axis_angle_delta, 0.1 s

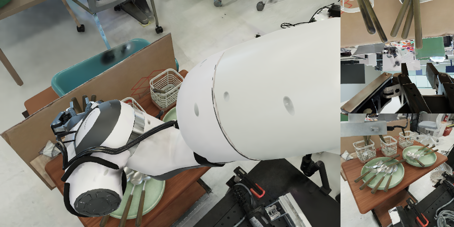R 692 165 240, 85 -27 -44, 31 95 2, 33. Camera 236 252 822, 42 -35 -84, -64 -77 0

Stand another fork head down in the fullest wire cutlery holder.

position: -4.2 -2.2 1.3; rotation: 0.17 0.64 -0.75 13.4; gripper: 4.5
